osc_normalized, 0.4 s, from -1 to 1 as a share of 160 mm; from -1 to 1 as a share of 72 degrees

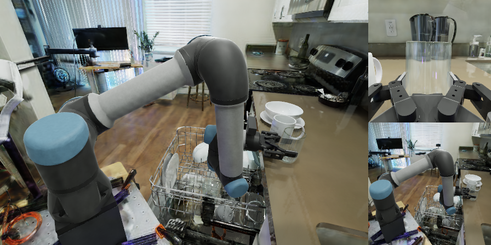R 631 -235 55, 62 -78 -1, -78 -62 0, 68. Camera 32 -425 435, 51 71 -49, 81 -58 1

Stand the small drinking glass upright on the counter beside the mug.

[0.000, 0.000, 0.000, -0.001, 0.003, -0.001, -0.99]
